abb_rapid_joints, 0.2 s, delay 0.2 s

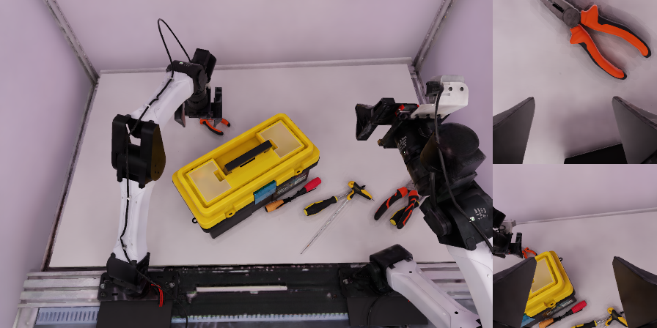R joints 21 38 65 -30 14 14, 236 -249 407, 99 12 -4, 11 -97 -21, 89. L joints -19 134 121 -62 -12 -18, 471 167 75, 32 10 -94, 2 -100 -10, 85. Camera -199 -9 956, 51 3 -86, -1 -100 -4
T_ROB_R: MoveAbsJ [21.0,37.7,64.6,-29.7,13.7,13.6], vmax, fine, tool0;
T_ROB_R: g_MoveTo 88.8;
T_ROB_L: MoveAbsJ [-19.3,134.2,121.3,-61.7,-12.0,-18.0], vmax, fine, tool0;
T_ROB_L: g_MoveTo 85.5;

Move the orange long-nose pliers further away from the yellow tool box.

T_ROB_L: MoveAbsJ [-23.4,137.3,125.0,-59.3,-26.0,-42.3], vmax, fine, tool0;
T_ROB_L: g_MoveTo 86.5;
